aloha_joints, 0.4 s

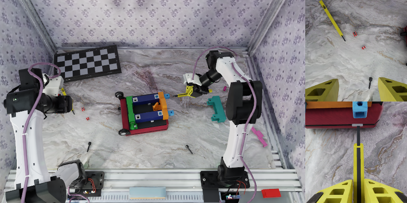R joints 4 121 98 -73 -38 -97, 376 -175 99, -12 61 -78, 99 16 -2, 12. L joints 13 62 77 -77 6 11, 226 340 255, 47 1 -88, 2 -100 0, 42. Camera -170 -2 953, 50 0 -86, 0 -100 0
[0.220, 1.082, 1.338, -1.345, 0.113, 0.198, 0.45, 0.067, 2.105, 1.709, -1.270, -0.671, -1.695, 0.12]

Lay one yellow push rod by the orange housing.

[0.220, 1.082, 1.338, -1.345, 0.113, 0.198, 0.45, 0.093, 2.094, 1.709, -1.251, -0.674, -1.671, 0.00]
